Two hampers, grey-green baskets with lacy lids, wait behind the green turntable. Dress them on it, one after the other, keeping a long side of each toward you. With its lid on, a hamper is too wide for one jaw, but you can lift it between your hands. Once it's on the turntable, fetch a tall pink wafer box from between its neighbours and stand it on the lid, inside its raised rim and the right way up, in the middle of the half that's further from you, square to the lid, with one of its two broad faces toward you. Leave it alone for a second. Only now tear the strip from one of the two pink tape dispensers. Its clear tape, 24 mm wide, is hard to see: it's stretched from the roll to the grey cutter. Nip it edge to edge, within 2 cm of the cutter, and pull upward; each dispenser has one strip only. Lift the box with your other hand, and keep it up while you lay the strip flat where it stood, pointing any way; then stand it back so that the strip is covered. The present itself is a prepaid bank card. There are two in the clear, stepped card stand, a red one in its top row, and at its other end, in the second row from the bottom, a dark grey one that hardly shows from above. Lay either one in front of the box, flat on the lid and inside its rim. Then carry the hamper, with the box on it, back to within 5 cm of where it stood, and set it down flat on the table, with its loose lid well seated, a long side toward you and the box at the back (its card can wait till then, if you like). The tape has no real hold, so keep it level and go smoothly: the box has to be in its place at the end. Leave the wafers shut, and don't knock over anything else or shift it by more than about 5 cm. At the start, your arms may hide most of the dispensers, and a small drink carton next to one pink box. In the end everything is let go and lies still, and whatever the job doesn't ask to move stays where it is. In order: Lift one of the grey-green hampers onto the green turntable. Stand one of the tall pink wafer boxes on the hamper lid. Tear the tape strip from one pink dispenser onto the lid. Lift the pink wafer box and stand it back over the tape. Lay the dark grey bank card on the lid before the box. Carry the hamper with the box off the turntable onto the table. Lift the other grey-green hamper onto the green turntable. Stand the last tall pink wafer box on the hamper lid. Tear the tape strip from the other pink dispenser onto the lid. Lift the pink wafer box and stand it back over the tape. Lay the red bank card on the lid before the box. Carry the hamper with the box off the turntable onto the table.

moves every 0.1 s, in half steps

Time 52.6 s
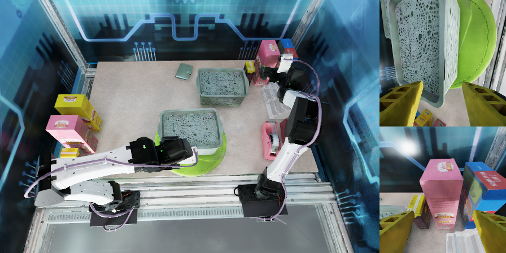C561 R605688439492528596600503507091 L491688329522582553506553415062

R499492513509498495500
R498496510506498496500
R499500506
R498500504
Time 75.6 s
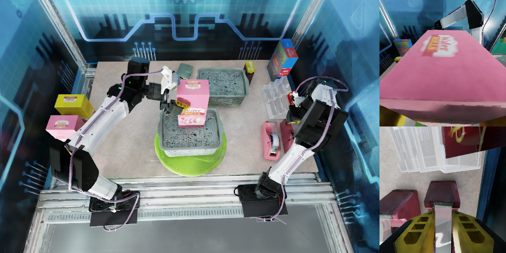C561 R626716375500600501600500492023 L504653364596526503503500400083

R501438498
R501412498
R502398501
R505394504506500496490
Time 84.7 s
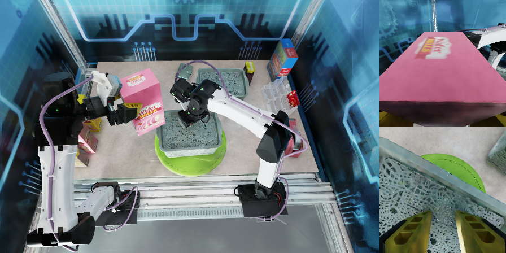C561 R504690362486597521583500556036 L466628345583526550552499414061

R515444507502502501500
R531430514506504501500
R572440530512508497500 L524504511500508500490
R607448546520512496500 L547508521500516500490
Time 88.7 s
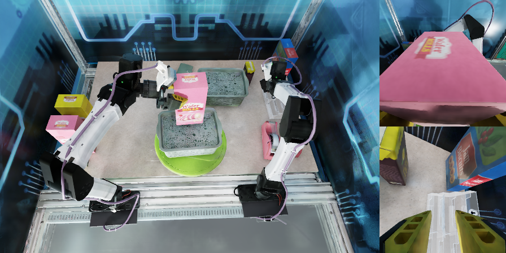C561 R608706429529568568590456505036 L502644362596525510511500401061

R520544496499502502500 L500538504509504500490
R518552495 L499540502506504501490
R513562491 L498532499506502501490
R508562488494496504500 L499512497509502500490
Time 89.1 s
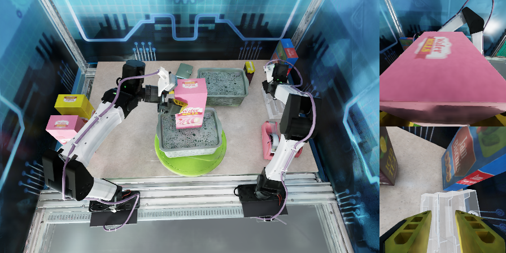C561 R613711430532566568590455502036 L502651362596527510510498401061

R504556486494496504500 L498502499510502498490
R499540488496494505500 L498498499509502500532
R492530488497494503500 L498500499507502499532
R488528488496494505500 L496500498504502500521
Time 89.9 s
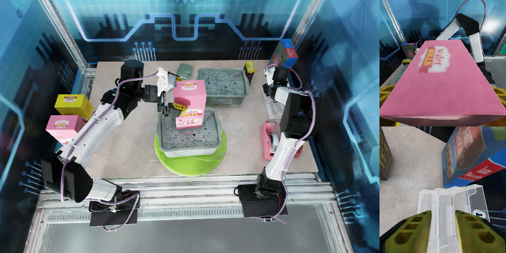C561 R614715429531567567590455503036 L502649362597524510509505401092

R491516491497496503500 L497518501494500504500
R495506498 L497518501492500503500
R496502498 L500518500492500503500
L493518492489502504500
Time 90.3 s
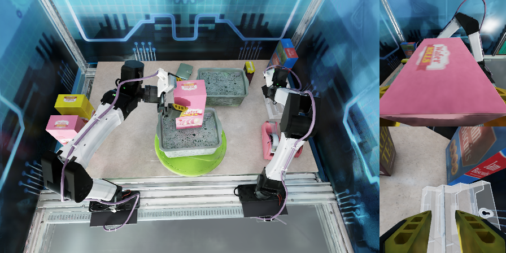C561 R613717428530568567590457504036 L502650361596525509508504400092

L487516485488504503500
L470514478488504501500
L452510474488504501500
L436496478493502501500
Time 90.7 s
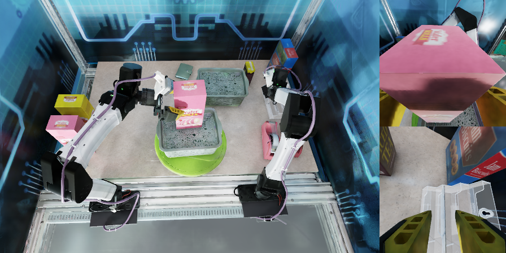C561 R613717428530568567590457504036 L499653359596527506507498400092

L429478477
L435462488503500499500
L445446501510498498500
L468446499512500497500
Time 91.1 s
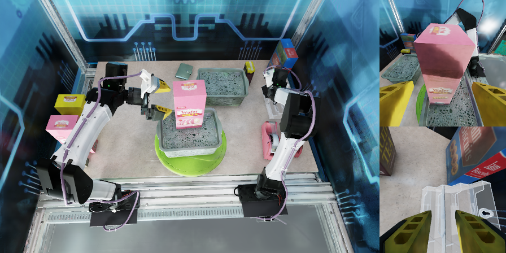C561 R613717428530568567590457504036 L487651360596528509510497401092

L485462495508502497500
L497480492
L498480495
L497478497
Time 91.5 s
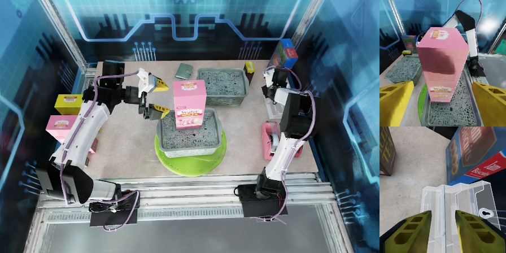C561 R613717428530568567590457504036 L486650359596528509510498400092

L496478498
L498480499
L497486501
L497494501
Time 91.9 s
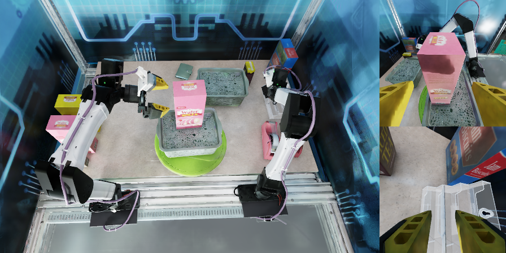C561 R613717428530568567590457504036 L486647359596527508509499400092

hold
hold
hold
hold
R500498500500500500464 L488512488508494512500
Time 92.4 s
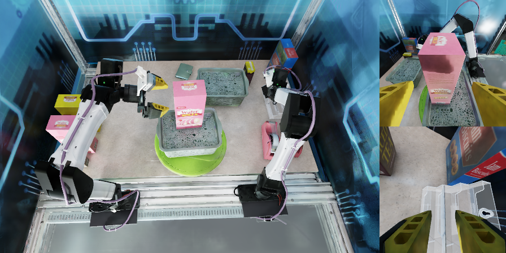C561 R613717428530568567590457504026 L486647359596527508509499400092

R500500500500500500464 L474524475513488525500
R500500500500500500484 L455540458521480547500
L441554445526474564500
L435570440528470579460
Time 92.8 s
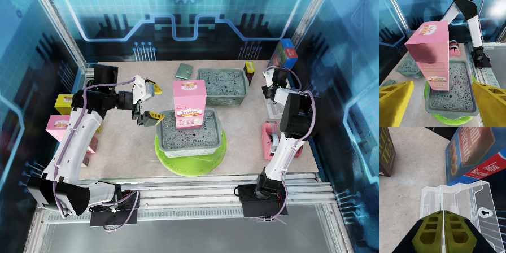C561 R613717428530568567590456504000 L480649352589542520515513402083

L433584439529470587460
R496492498 L432598441527468591477
R495482498 L425608447525466595500
R486458496 L417612456525462595500
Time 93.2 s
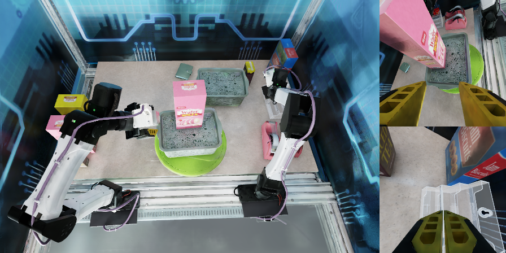C561 R613717428530568567590456504000 L476656340569564533514533407051

R480436495 L410602466528460594500
R465402491500496500500 L411588479528458583500
R455374488504492500500 L414572492527456571500
R440362467508482497500 L429548512522458549500
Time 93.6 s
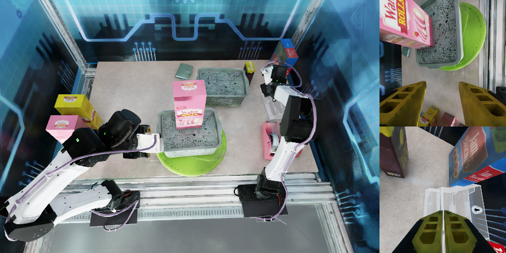C561 R608708426527569567590457509000 L468669329537581546501549413051

R429366444507472494500 L443530525516464532500
R412392412503460493500 L456518529514470517500
R397426383497450492500 L470516522510478511500
R388452368493444492500 L477516518507484510500
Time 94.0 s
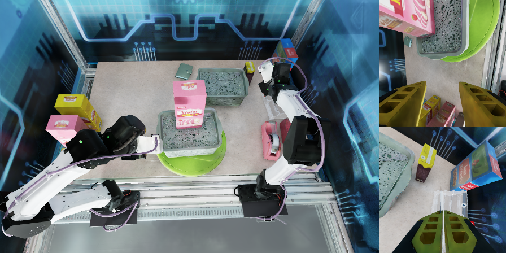C561 R595690414517564575585452522000 L464670331527581552504553415051

R386458368495444491500 L480514515507486508500
R388456368497442492500 L485508513506488507500
R389456367497444492500 L491502511505492502500
R391460363494444493500 L497498507504496500500
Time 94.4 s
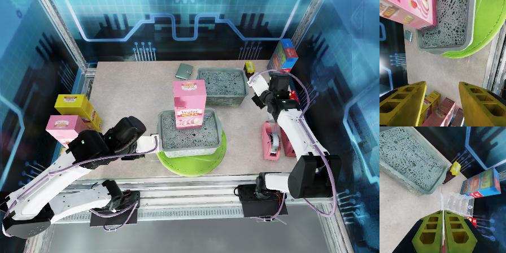C561 R577680394497561579573448543000 L462672332521581555507555417051

R391466358493444492500
R392474355490442493500
R396480352488444492500 L504496502
R398486351485444493500 L506496501
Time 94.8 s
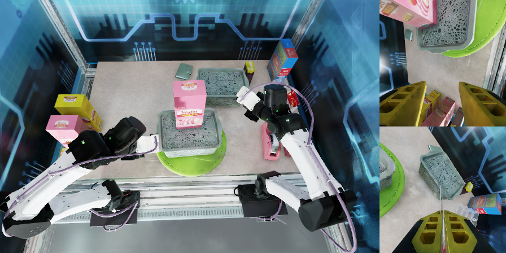C561 R558672373474560576555445563000 L461672332520581555507555417051

R400488352485444493500 L506496501
R399484358487444494500 L506498501
R400474367490446493500 L504498502
R393470386495452496500 L504498502
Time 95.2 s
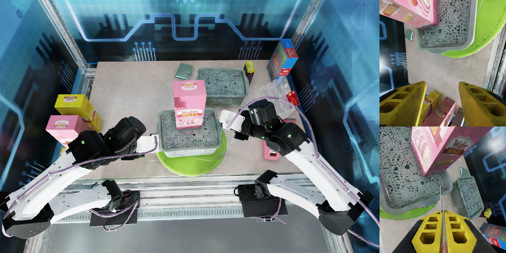C561 R537671350449565557524447581000 L461672332521580556507555417051

R391472405496458498500
R384480437502464501500
R375484466506468501500
R382490499513474506500
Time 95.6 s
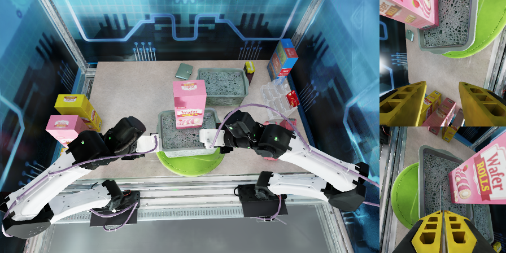C561 R517674337440569539498449586000 L462671332521580556508556417051

R388484520518478515500
R421490534518486519500
R442504535516488518500
R466518531511492514500
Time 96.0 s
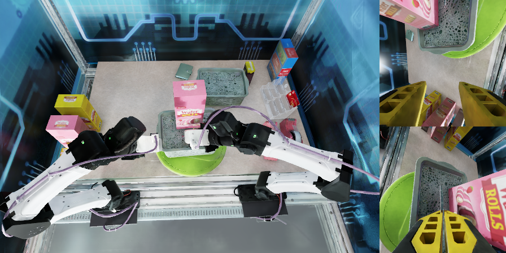C561 R507676340435565539493445583000 L462672332521580556508556417051

R479522528507496510500
R483504519507496510500
R484490510505496509500
R486486507503498508500
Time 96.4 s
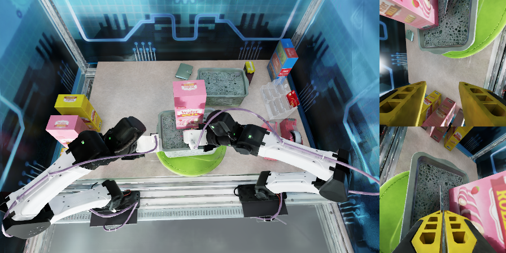C561 R505680343433564539493443582000 L462672332521580556508556417051

R491488505501500507500
R493490506
R494492504
R496492505
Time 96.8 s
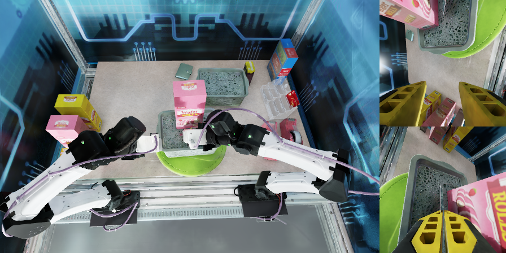C561 R504680343432562539494442581000 L462672332521580556507556417051

R497496503
R499498502
hold
hold
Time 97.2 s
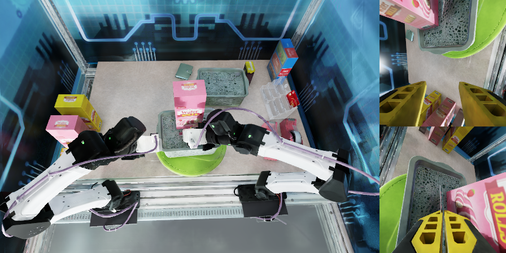C561 R504679343431561539494442581000 L462672332521580556507556417051

hold
R499504502
R499510502
R499518502
R499528502
R499528502
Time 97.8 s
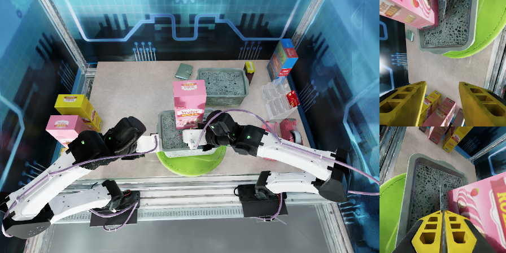C561 R504682344432562539494442581000 L462672332521580556507556417051

R497522501
R497512501502498501528
R497504501502498501528
R499502502502498501519
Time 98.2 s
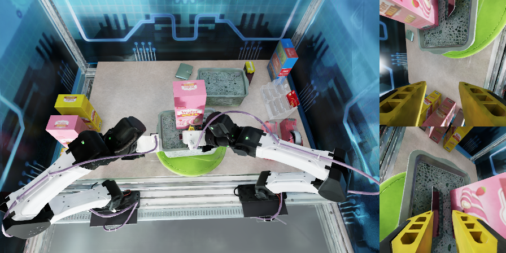C561 R504683344431561539495442581027 L462672332521580556507556417051

hold
R500504500
R501506498
R501506498
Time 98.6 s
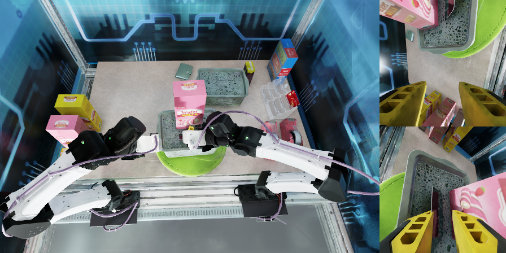C561 R504684344431561539494442581027 L462672332521580556507556417051

R501504498
R501490492
R501480483
R504454467
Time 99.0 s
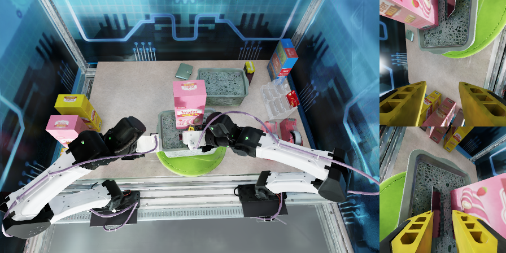C561 R503684343431561538493442581027 L462672332521580556507556417051

R509430451498502499500
R519410449490514507500
R532404458483524514500
R554436478467542520500 L520500489501504494500
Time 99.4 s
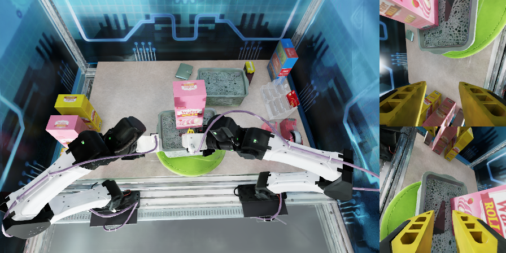C561 R503673335428559536497445583027 L462672332521580556507556417051

R568464495454554525500 L540502479500508485500
R578484511444564532522 L576506473498508484500
R582494522439570538522 L602506474499502482500
R585508532436574539512 L616516486501490492500
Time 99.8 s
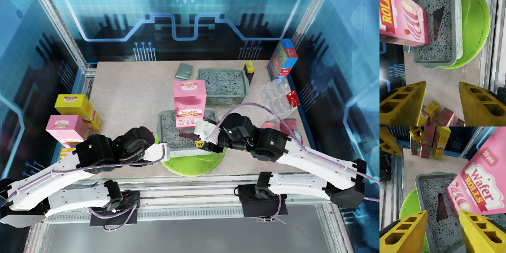C561 R513668337429555544530468590048 L473674326531580551500554416051

R580518532434572540500 L617530502503478503500
R572518535432570544500 L592538515506474505500
R569516538433568547500 L570532520512474499500
R563516540434566549500 L537520521514478489500
